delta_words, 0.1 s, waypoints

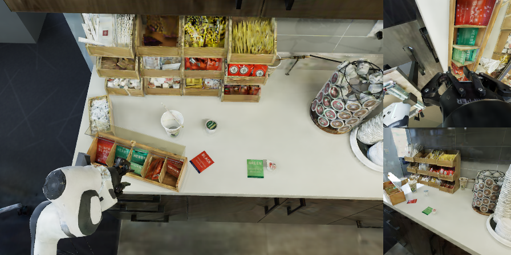R -212 989 305, 31 89 33, 26 -41 87, 45. Camera 1112, 1 89 45, 100 -1 0

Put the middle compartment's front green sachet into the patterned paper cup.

R left 7 up 2 away 1 tipaway 1 tipleft 1 open 1
